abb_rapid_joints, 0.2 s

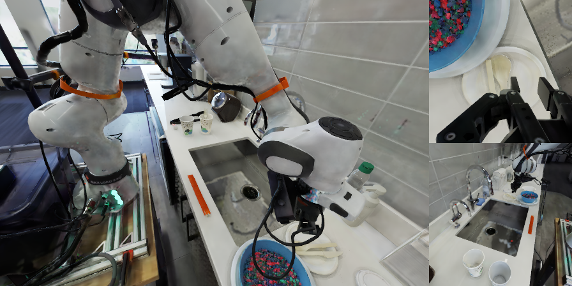R joints -31 26 -6 -116 16 150 -21, 521 -371 282, 16 -1 -99, 47 88 7, 29. Camera 159 -518 746, 33 75 -57, 93 -37 5
MoveAbsJ [-30.7,25.9,-5.7,-115.5,16.4,149.6,-21.3], vmax, fine, tool0;
g_MoveTo 29.4;

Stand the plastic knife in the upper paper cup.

MoveAbsJ [-32.7,31.5,-4.5,-109.6,16.7,153.3,-26.4], vmax, fine, tool0;
g_MoveTo 29.9;
